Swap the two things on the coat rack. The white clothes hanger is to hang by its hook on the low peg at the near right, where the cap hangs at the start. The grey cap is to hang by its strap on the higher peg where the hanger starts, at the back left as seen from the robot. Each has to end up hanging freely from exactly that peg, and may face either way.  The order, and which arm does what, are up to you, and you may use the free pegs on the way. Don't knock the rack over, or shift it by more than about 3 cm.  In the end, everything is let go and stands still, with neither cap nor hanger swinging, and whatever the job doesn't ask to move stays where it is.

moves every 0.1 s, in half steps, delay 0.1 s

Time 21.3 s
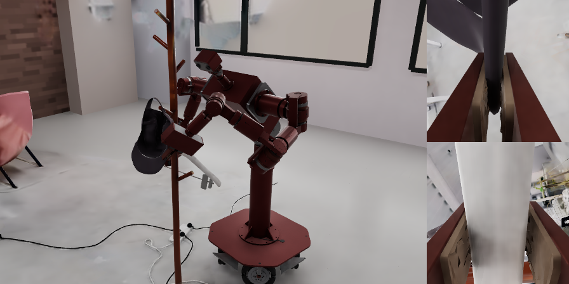C520 R429681702460483410520594473024e461692839 L452640592435573519573555541004e558628584

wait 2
R498508490500498500490 L497508516497502500497
R493514481503498500490 L491514532494506500497
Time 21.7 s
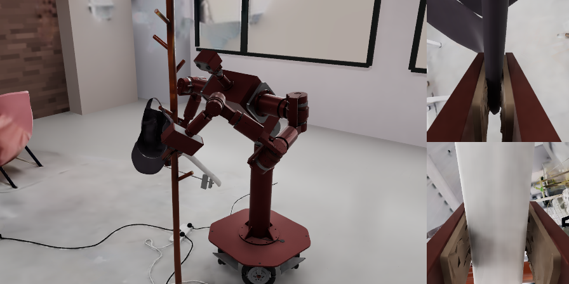C520 R429681701461482410521594472024e460692839 L452640592434573518573555540004e558628584

R490516478 L496520533497508500497
R491518477501498498490 L500520531500508500497
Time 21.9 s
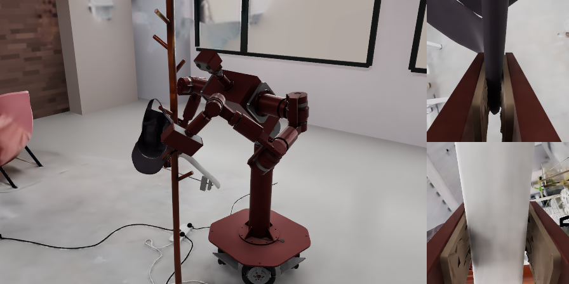C520 R427684699461484409520595475024e459693837 L451642596435573519574556538004e557630584

R488518471 L501522530503508500497
R486520470503500500490 L502522528503510500497
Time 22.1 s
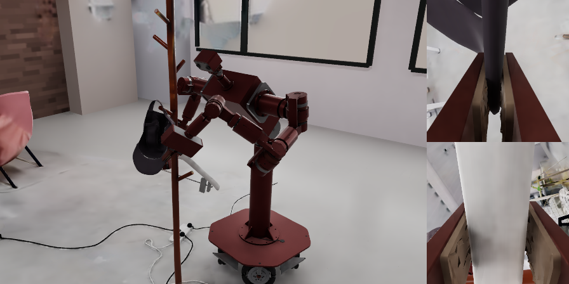C520 R425687695461485409521595475024e457694833 L452645600436574522576555535004e557632585

R486520470 L502522528503510500497
R486520467 L502522528504508498497
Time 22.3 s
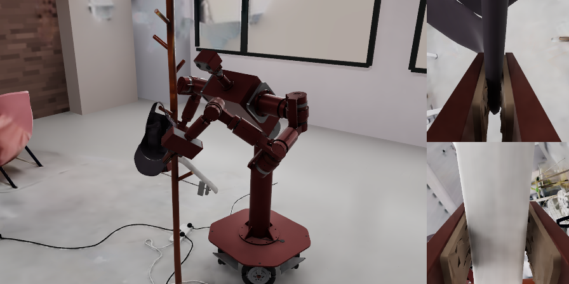C520 R424689692461486409522595476024e456694830 L452648603437574525577554533004e557634586

R486518467501500498490 L502522528504508498497
R486518467 L501520530503510500497
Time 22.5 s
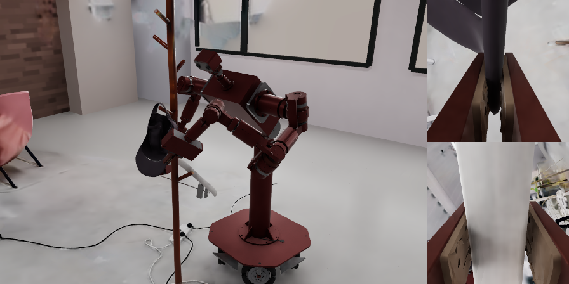C520 R422691689461486409522595477024e455695827 L452650605438574528578554532004e557635586

R487520468 L497520526506512500497
R486520470503500500490 L492520522508512499497
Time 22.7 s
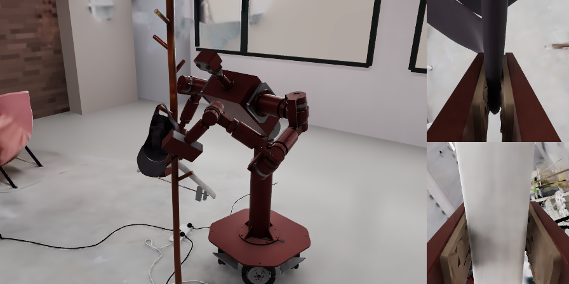C520 R421693686461486409522595476024e453696824 L452652609440573532580554528004e556637587

R491518477e504504477 L489520519508512499497
R497518485e507504482 L486518520508514499497
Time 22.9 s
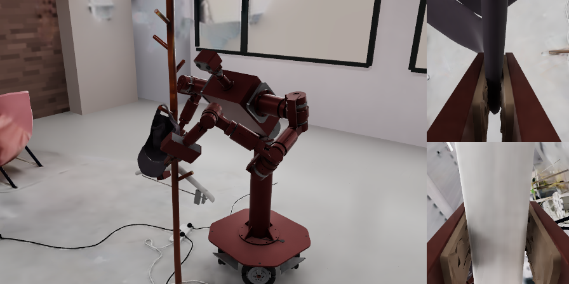C520 R420695683461488409523595478024e453696821 L451654611441572537581552526004e555637588

R501516490 L485518518511514499497
R501514493 L485518518511516499497
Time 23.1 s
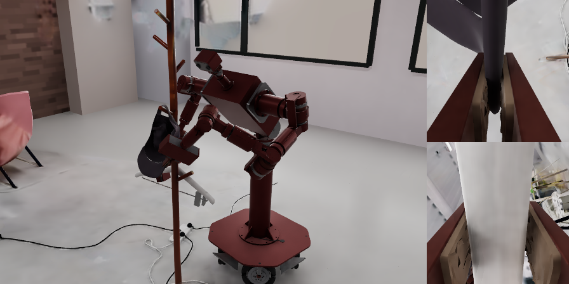C520 R420697682461488409523595477024e453696820 L449657613445570545583551523004e551638590

R501508496 L485518518510516498497
L485516518508514499497
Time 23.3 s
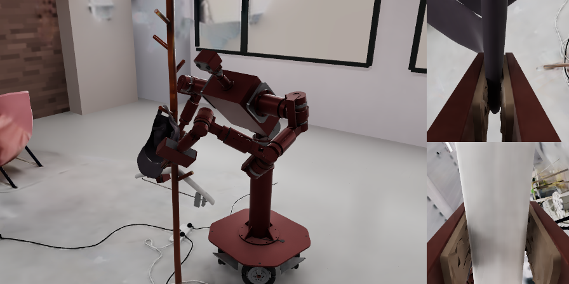C520 R420698682461487409523595477024e453696819 L447658615447569550584550520004e549638591

L493508512506506500497
L499502504
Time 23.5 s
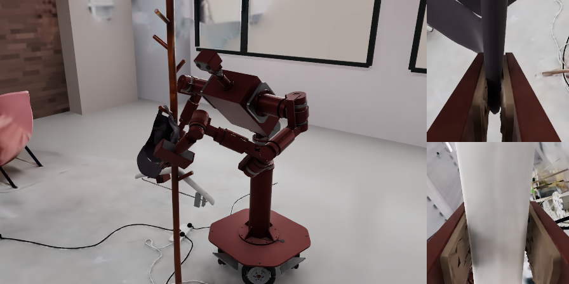C520 R420698682461487409523595477024e453696819 L446659616449568553585550518004e547638592

hold
hold
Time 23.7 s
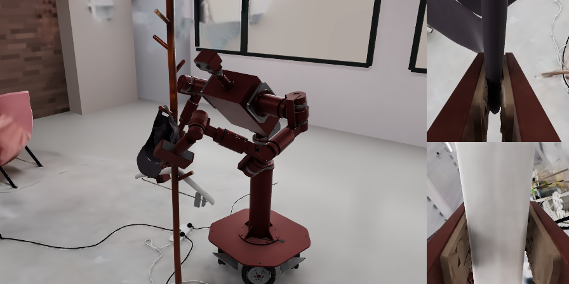C520 R420698682461487409523595477024e453696819 L446659616449568553585550519004e547638592

R500500500500500500532 L500500500500500500537
R502500501500500500532 L500500500500500500537
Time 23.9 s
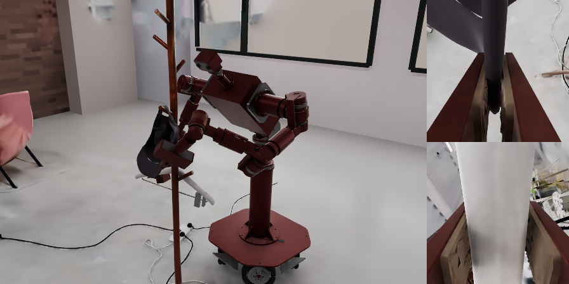C520 R420698682461487409523595477047e453696819 L446659616449568553585550519033e547638592

R500500500500500500517 L500500500500500500514
hold
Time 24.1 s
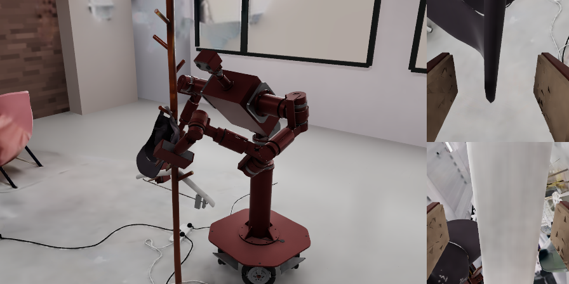C520 R420698682461487409523595477055e453696819 L446659616449568553585550519040e547638592

hold
hold
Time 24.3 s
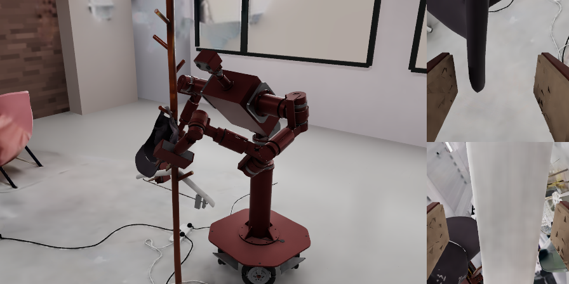C520 R420698682461487409523595477055e453696819 L446659616449568553585550519040e547638592

hold
hold
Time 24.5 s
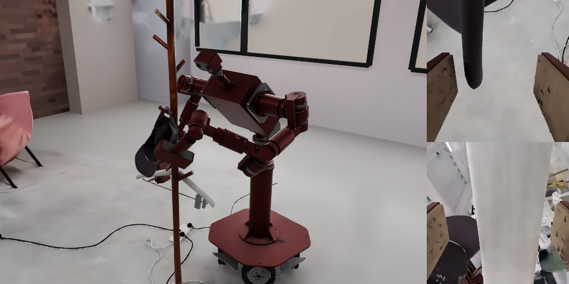C520 R420698682461487409523595477055e453696819 L446659616449568553585550519040e547638592

R507502511 L504494495
R510504522 L509488489
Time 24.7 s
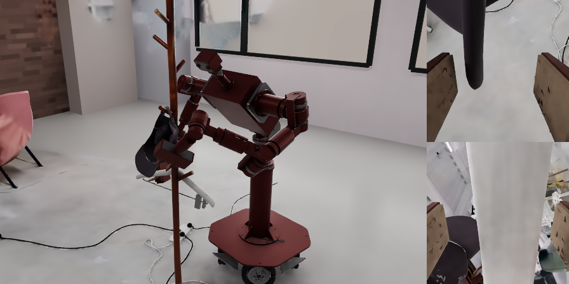C520 R420697682461487409523594477055e453696820 L446659616449568553585549519040e547638592

R514506536 L517480483
R518508547 L521472478500498500500
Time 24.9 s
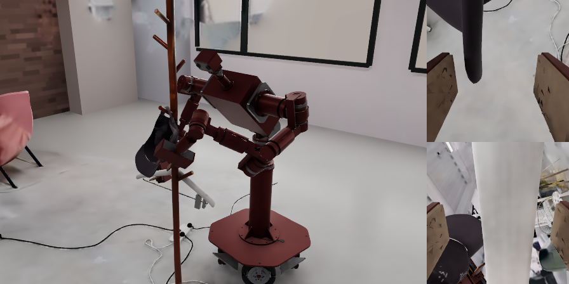C520 R422698687461487409523595477055e454696824 L449656614449568552585549519040e549637591

R527512562 L530458468500484500500
R532512574 L538448458500474500500
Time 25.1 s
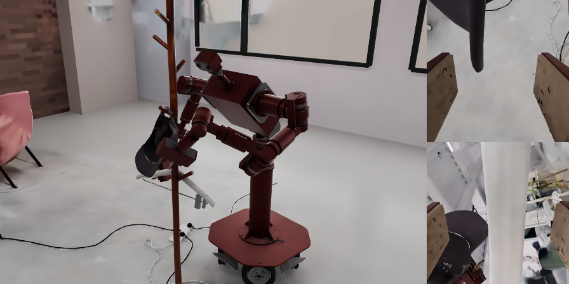C520 R425699692461487409523595477055e456695829 L451652612447568550584549524040e552636589

R533514579 L540446452499472502500
R533514579 L540446452499470502500
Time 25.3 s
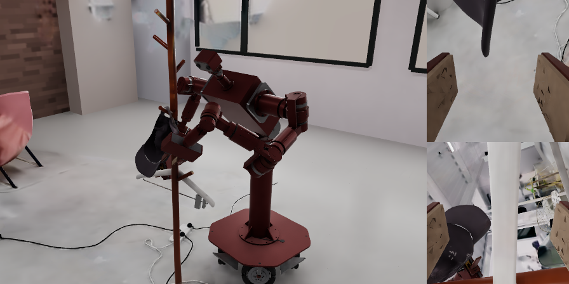C520 R428700701461487409523595477055e457692837 L456647607441568544581549533040e557636586

R518508544e519486539 L523470472499484502500
R504502508e514498509 L506492492
